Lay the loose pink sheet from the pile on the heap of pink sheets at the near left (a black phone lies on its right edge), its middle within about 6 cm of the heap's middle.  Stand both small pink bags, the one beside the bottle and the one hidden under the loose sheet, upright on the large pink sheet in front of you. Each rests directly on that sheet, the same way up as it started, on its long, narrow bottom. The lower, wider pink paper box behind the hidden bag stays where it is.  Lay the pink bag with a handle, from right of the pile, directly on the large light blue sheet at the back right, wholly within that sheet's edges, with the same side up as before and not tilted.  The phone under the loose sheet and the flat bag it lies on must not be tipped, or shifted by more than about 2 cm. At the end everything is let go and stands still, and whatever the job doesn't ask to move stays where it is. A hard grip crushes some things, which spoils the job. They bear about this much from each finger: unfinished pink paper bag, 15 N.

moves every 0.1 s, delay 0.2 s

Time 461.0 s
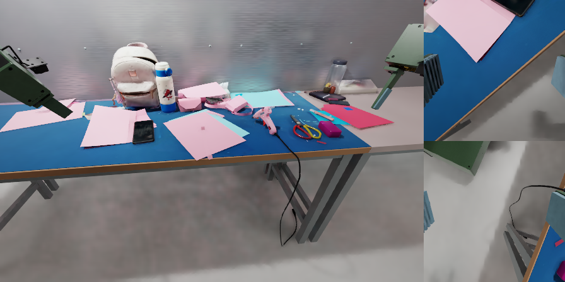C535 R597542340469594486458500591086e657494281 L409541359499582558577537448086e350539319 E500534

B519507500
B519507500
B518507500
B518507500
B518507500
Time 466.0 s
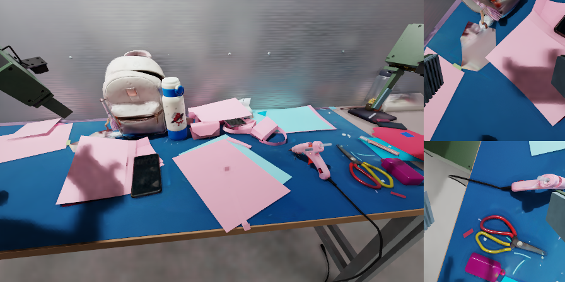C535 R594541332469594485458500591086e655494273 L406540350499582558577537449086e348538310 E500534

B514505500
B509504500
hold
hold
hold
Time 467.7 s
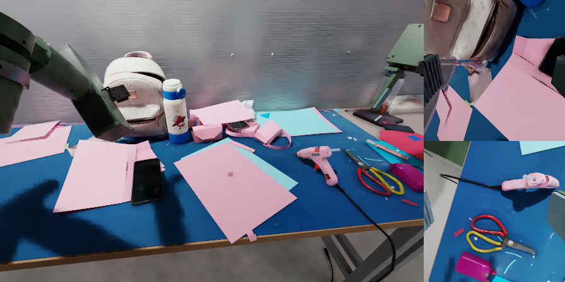C536 R596544332469594486458500591086e656497273 L447552350486563577553570452086e379521319 E500534

L563513504512508516500e572475493
L561513508511507514500
L561514511510507512500
L558516517509506511500
L557516522508505510500
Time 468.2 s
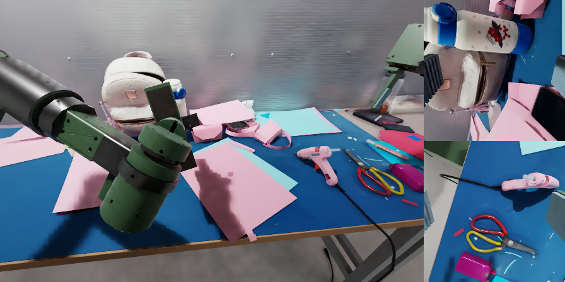C536 R596544332469594486458500591086e656497273 L479559353484540590525590464086e416513319 E500534

L552517529507505509500
L549517533507505509500
L546518536508505510500
L543517538508505510500
L526516537504503506500
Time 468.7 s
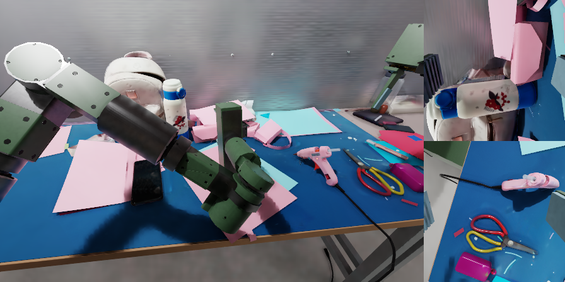C536 R596544332469594486458500591086e656497273 L508568368487524596505597477086e442519316 E500534

L511514536e502526510
L502509527e495523512
L498506517
L499503508
L500501502
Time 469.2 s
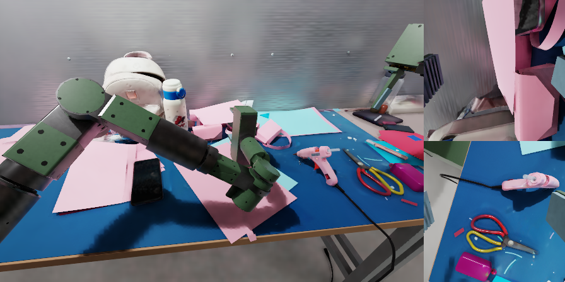C536 R596544332469594486458500591086e656497273 L517575385488517598497598482086e449530318 E500534

hold
hold
L499501506
L499502512
L498503520
L497505526e492515509
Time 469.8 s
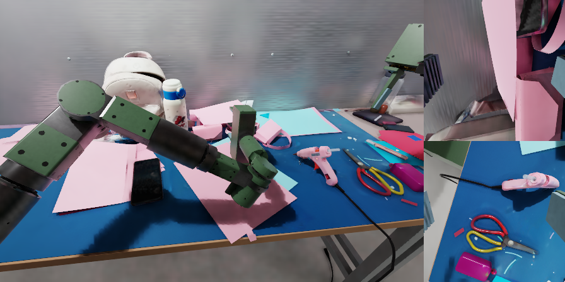C536 R596544332469594486458500591086e656497273 L517576388489517598497598482086e449531318 E500534

L497504524e492517509
L498503520
L497501519
L497500518
L498500516
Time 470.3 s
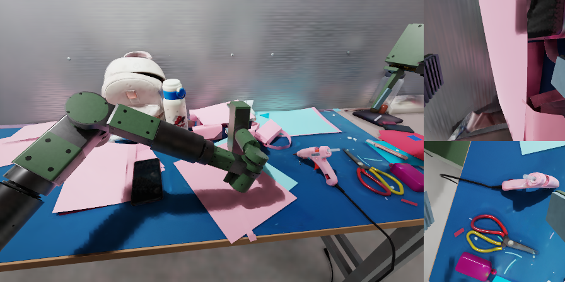C536 R596544332469594486458500591086e656497273 L516577400489517598497598482086e446537321 E500534

L498500513e496510504
L499500507e496509504
hold
hold
hold
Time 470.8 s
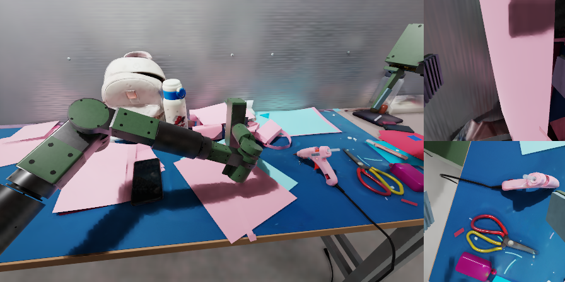C536 R596544332469594486458500591086e656497273 L515578407488517598497598482086e445540323 E500534

L500499500501500500483
L500498500502500500483
L500498500502500500477
L500498500502500499481
L500498500502500499475
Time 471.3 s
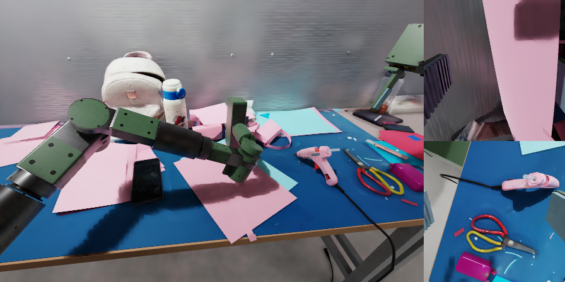C536 R596544332469594486458500591086e656497273 L515577407489516598497599483066e445540323 E500534

L500498500501500500480e497508503
L500498500501500500475e497509503
L500500500502500499480
L499499500502500499476
L499499500502500500480
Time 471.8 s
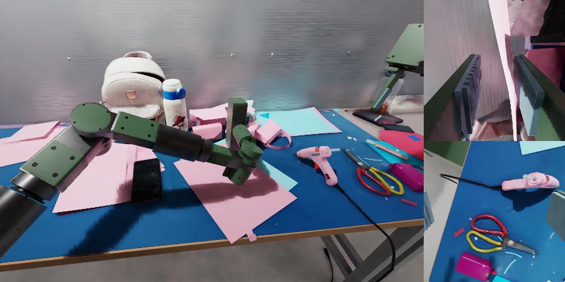C536 R596544332469594486458500591086e656497273 L516576407489513599497599486023e444542324 E500534

hold
hold
L500494498
L501489497
L501483495e496497501
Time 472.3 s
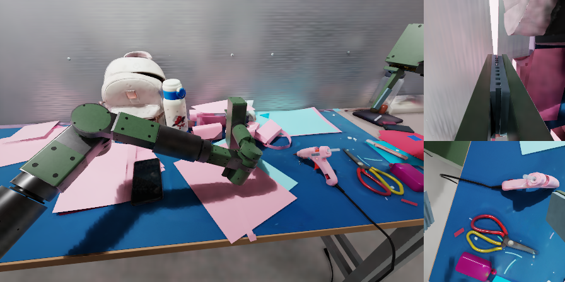C536 R596544332469594486458500591086e656497273 L515575407489511599498599489001e444542324 E500534

L501477493e495494501
L500482495
L500487497
L500493499
L500498500
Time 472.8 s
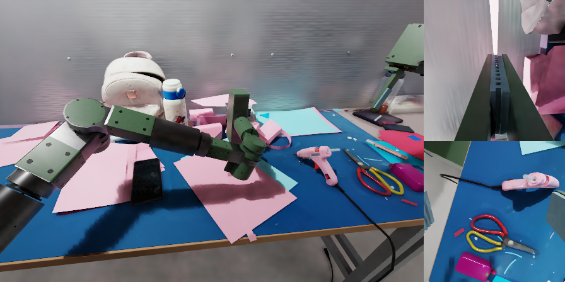C536 R596544332469594486458500591086e656497273 L515567404489511599498599489001e443540324 E500534

hold
hold
L503498493500502500500
L505497486499504500500
L510495474499507500500
L514493464499510500500
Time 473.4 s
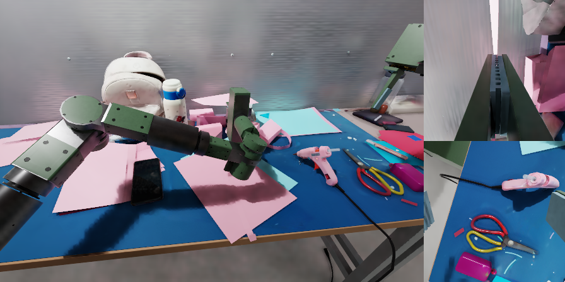C536 R596544332469594486458500591086e656497273 L516566402491512599497599488001e442538324 E500534

L509491453499513500500
L502490446499515500500
L494493450499521501500e453489509
L486494459499525502500e434492510
L477495458500527502500
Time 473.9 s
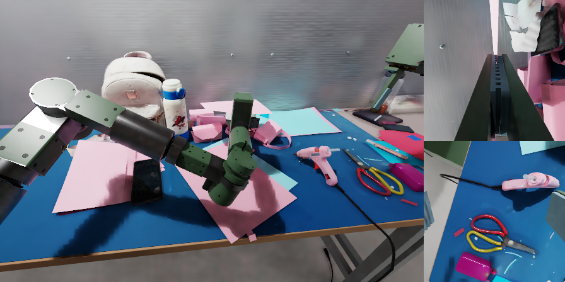C536 R596544332469594486459500591086e656497273 L521563378516514598494599487001e430531325 E500534

L471494457500527502500
L466493459500526502500
L463494459500527502500
L461495463499527502500
L460495467499526502500
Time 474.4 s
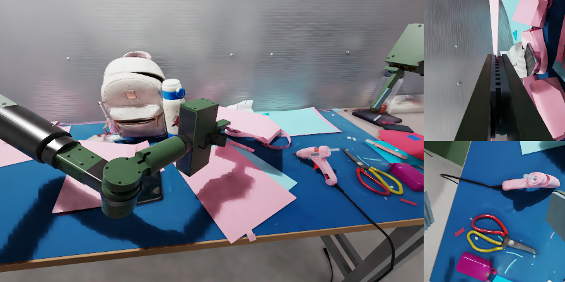C536 R596544332469594486458500591086e656497273 L508560353562516577483598493001e387530324 E500534

L459495470499526502500
L457495475499526502500
L449495481501518501500e433511438
L443496485502510500500e445506436
L438497495502506500500
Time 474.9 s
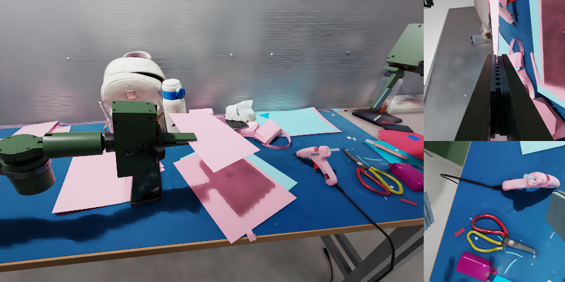C536 R596544332469594486458500591086e656497273 L487558335591521537476597503001e339537300 E500534

L435497501503506500500
L436497505503507500500
L436498510503507500500e479507453
L436502511503505501500e483516462
L437502508503505502500
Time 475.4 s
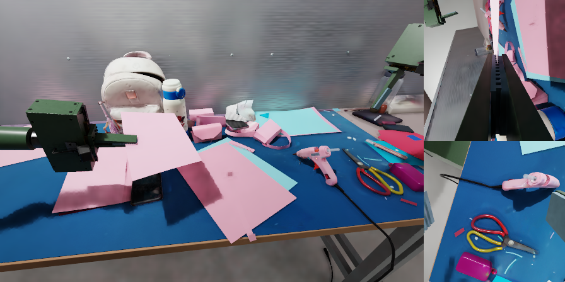C536 R596544332469594486458500591086e656497273 L454559333595520523477597511001e317540269 E500534

L438507508502504503500
L438509507502503503500
L438511508502502504500
L440513506501502504500
L448512505501502503500
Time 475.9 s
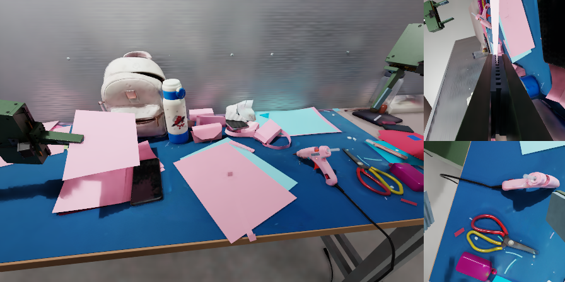C536 R596544332469594486458500591086e656497273 L420562338596524517473595518001e311551254 E500534

L456510505501501503500
L470507504
L482504502
L492502501
L498501500
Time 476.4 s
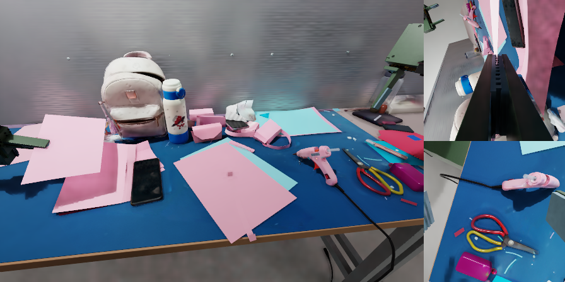C536 R596544332469594486458500591086e656497273 L397567341595529515469593520001e309557250 E500534

hold
hold
L502507501
L505513501
L508520502
L510526503
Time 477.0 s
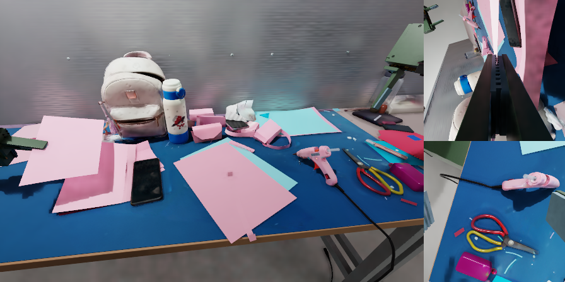C536 R596544332469594486458500591086e656497273 L396569341594529515468593520001e309558250 E500534

L507524502
L504519501
L502515500
L501513499
L500506500
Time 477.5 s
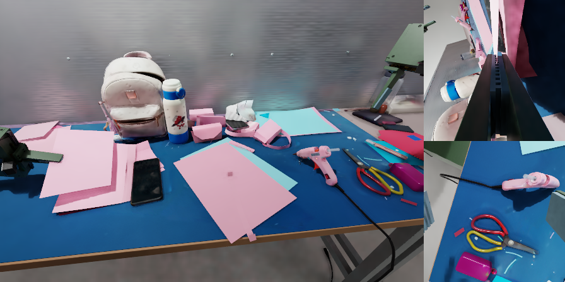C536 R596544332469594486458500591086e656497273 L400580343594529515468593520001e310558251 E500534

hold
hold
hold
L500500500500500501514
L500500500500500501510
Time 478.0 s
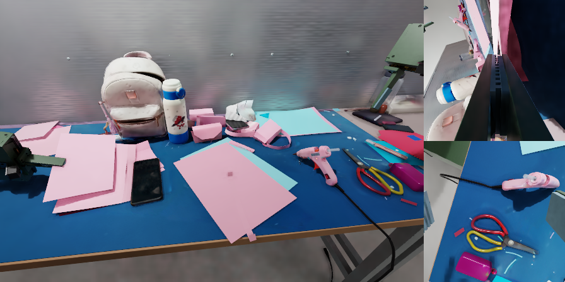C536 R596544332469594486458500591086e656497273 L400583342594529515468593520001e310558251 E500534

hold
hold
hold
hold
L500500500500500500515
L500500500500500500515
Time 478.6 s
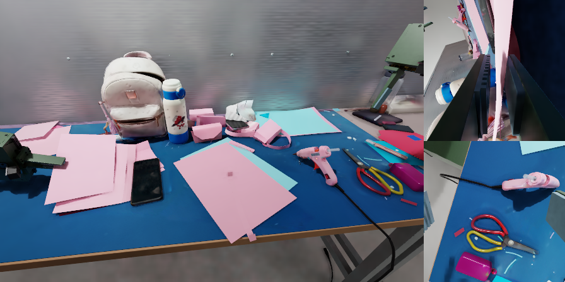C536 R596544332469594486458500591086e656497273 L400583342594529515468593520012e310558251 E500534

hold
hold
hold
hold
L500500500500500500526
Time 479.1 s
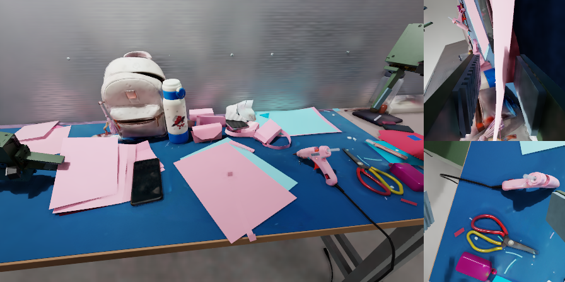C536 R596544332469594486458500591086e656497273 L400583342594530515468593520026e310558251 E500534

L500500500500500500526
L500500500500500500511
hold
hold
hold
